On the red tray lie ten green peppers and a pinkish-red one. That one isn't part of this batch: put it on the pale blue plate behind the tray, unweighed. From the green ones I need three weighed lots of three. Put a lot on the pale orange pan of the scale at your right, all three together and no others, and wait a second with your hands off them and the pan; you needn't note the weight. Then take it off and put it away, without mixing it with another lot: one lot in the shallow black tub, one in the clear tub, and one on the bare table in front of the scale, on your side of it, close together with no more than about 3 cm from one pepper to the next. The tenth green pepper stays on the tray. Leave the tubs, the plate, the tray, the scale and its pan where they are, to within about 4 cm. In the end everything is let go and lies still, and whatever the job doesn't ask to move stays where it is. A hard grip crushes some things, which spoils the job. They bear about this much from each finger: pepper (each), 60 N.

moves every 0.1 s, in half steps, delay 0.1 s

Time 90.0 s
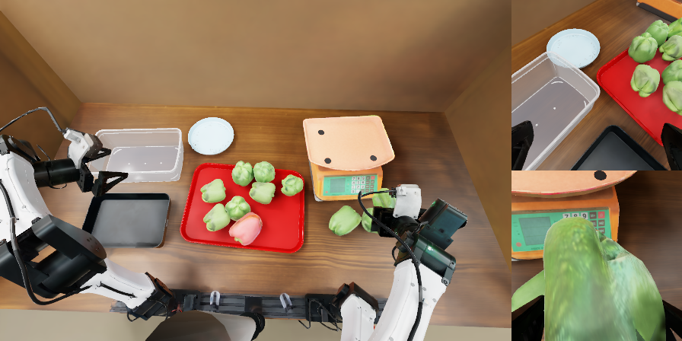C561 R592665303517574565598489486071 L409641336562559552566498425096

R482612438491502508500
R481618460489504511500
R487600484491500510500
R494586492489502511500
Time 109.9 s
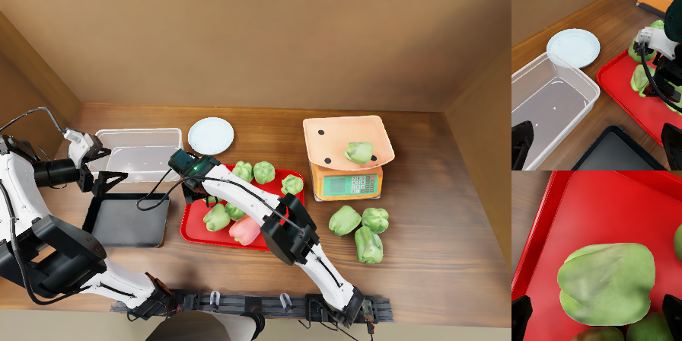C561 R463689337491595529596500529095 L409641336562559552566498425096

R508580508488498497500
R505576511489498494500
R504560509490498496500
R504542509492498497500
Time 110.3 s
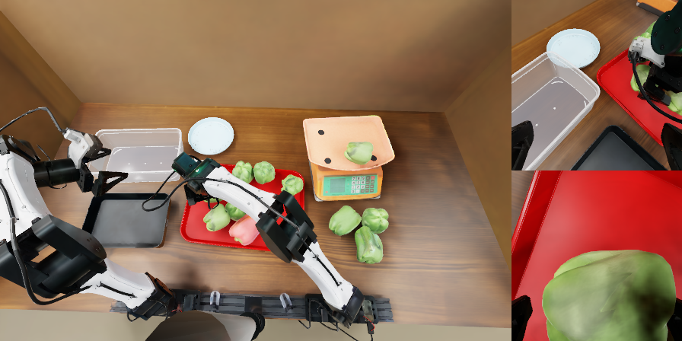C561 R463697337494596526596499529095 L409641336562559552566498425096

R500524511494498500500
R500518511
R500518511
R500518511
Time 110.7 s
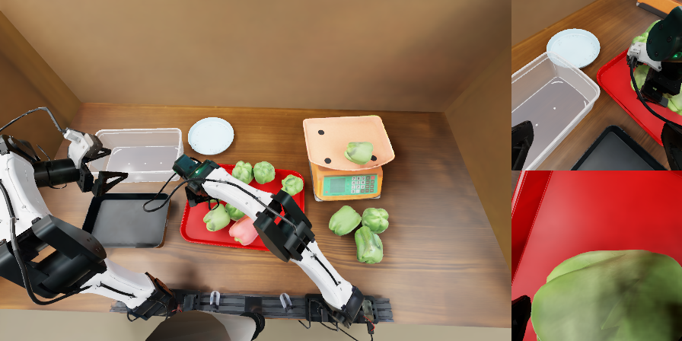C561 R463698337494597525596499529095 L409641336562559552566498425096

R500516511
R500510506
R498502501
R497498499
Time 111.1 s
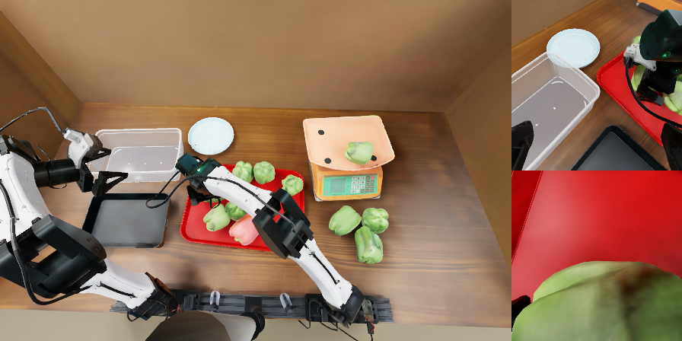C561 R463701338493597523596500529095 L409641336562559552566498425096

hold
hold
hold
R500498500500500500494
R500498500500500500494
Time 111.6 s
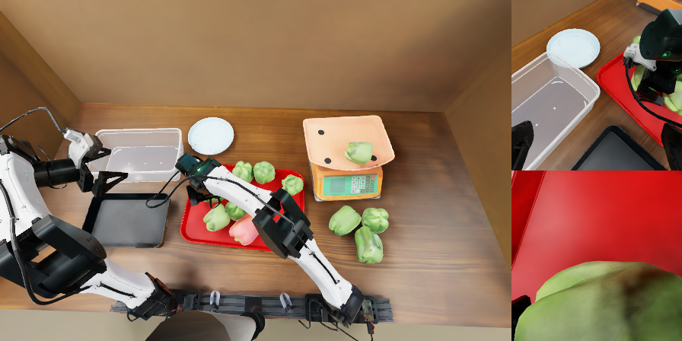C561 R463701338493597523595500530093 L409641336562559552566498425096

R500498500500500500488
R500500500500500500488
R500500500500500500488
R500500500500500500488
